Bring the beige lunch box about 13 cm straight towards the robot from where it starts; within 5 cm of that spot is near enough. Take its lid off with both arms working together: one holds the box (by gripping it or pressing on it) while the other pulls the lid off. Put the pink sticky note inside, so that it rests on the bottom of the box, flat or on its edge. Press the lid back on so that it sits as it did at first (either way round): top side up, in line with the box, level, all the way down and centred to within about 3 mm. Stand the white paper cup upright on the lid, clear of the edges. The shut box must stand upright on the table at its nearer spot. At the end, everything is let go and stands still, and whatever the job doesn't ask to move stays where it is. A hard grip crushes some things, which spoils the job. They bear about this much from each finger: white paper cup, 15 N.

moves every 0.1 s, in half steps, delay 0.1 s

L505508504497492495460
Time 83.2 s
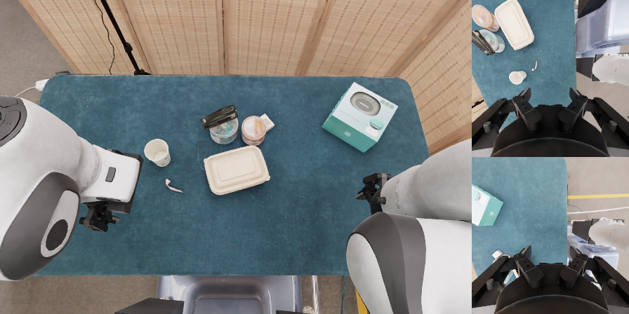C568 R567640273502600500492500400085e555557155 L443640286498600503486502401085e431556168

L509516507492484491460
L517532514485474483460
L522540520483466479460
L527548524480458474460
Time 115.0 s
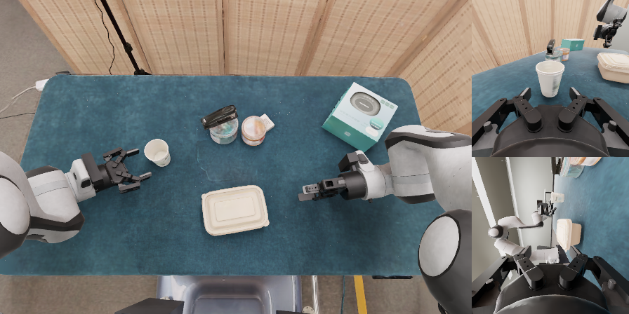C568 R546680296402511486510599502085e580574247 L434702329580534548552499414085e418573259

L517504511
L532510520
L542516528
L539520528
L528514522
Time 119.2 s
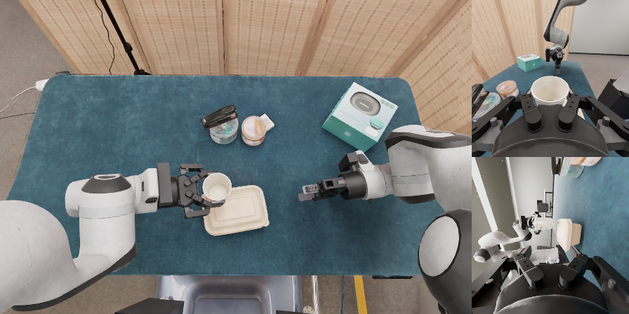C568 R546680296402511486510599502085e580574247 L499672295593534513514500401065e437551223

L547518463
L522520482
L512524489
L504526498
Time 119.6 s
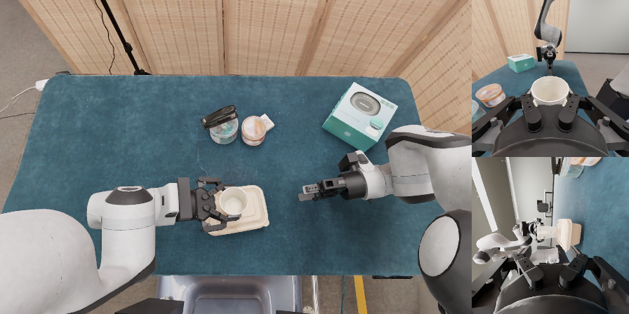C568 R546680296402511486510599502085e580574247 L506676290593534512513500401065e440551224

L502526501
L502524501
L500522500
L500512500
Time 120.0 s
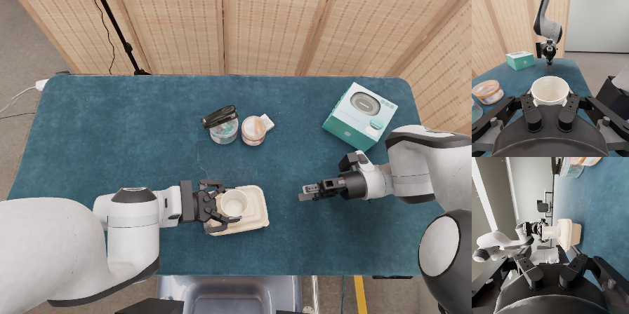C568 R546680296402511486510599502085e580574247 L506681290593534512513500401065e440553229

L500504500
hold
hold
hold
L498500499500500500520
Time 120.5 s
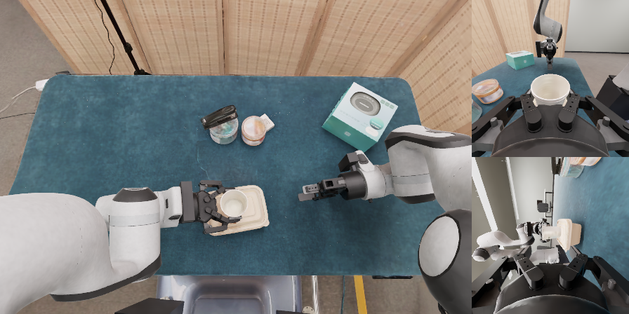C568 R546680296402511486510599502085e580574247 L506682290593534512513500401065e441553231

L498500499500500500520
L500502500500500500516
L501502498500500500507
L480498497
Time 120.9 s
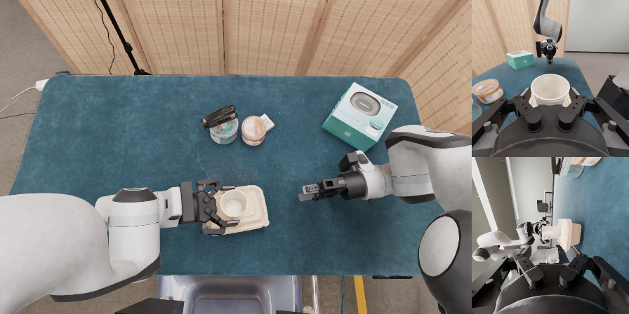C568 R546680296402511486510599502085e580574247 L506682290593534512513500401085e440553230

L458494495
L437484493
L435478492
L440464496
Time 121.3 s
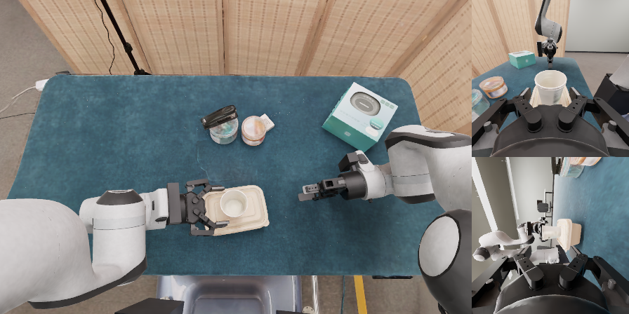C568 R546680296402511486510599502085e580574247 L495680289593534513513500401085e437552225

L442454500
L448440502
L450438501
L463452501
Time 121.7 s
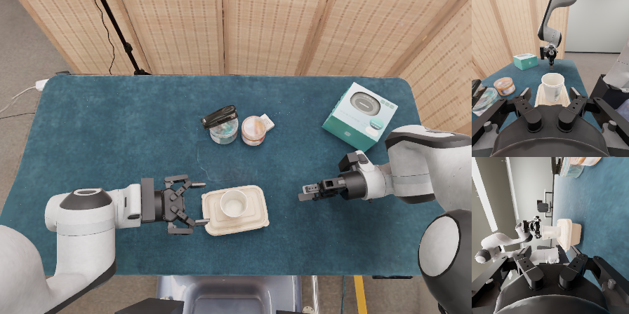C568 R546680296402511486510599502085e580574247 L485669289593534513513500401085e434549215

L473466502
L490488500
L497496500
hold
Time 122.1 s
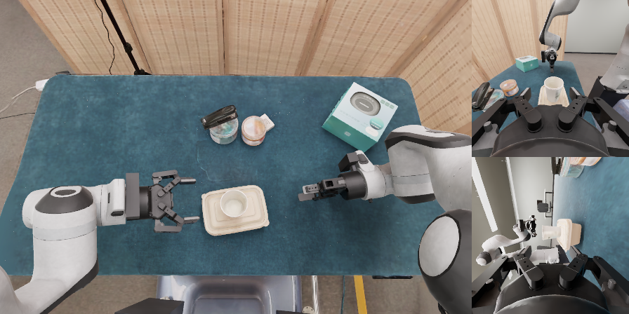C568 R546680296402511486510599502085e580574247 L481664290593534512513500401085e433548209

hold
hold
hold
hold
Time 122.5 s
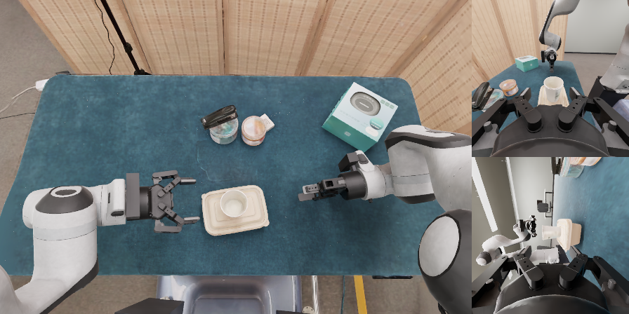C568 R546680296402511486510599502085e580574247 L481664290593534512513500401085e433548209

hold
hold
hold
hold
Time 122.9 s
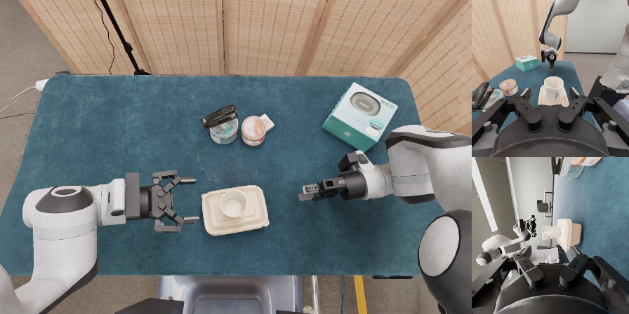C568 R546680296402511486510599502085e580574247 L481664290593534512513500401085e433548209

hold
hold
hold
hold
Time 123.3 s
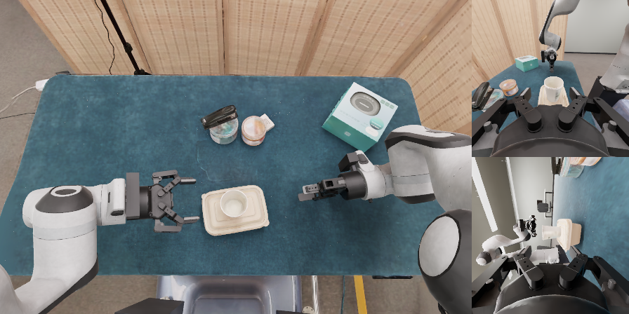C568 R546680296402511486510599502085e580574247 L481664290593534512513500401085e433549209

done
